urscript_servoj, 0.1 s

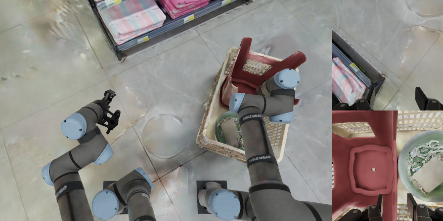R joints -97 -93 -112 -56 85 102, 493 -471 365, 14 -11 -98, -93 33 -17, 41. L joints -57 -62 -136 -43 66 148, 451 253 443, 59 -10 -80, -67 49 -56, 66. Camera 149 -4 1271, 29 0 -96, 0 -100 0
servoj([-1.6904, -1.6276, -1.9605, -0.9707, 1.4806, 1.7852]) # right
rq_move(137) # right
servoj([-0.9933, -1.0887, -2.3726, -0.7512, 1.1502, 2.5795]) # left
rq_move(64) # left

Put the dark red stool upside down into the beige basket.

servoj([-1.6746, -1.5170, -1.8013, -1.2443, 1.4789, 1.8027]) # right
rq_move(139) # right
